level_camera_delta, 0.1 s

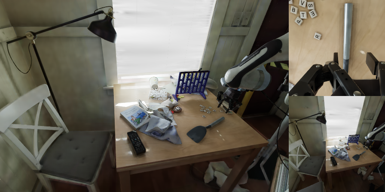R 507 531 720, -8 99 11, 55 14 -82, 53. Camera 671, 1 53 85, 100 -3 0

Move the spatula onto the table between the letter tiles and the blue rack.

R496509498500500500501
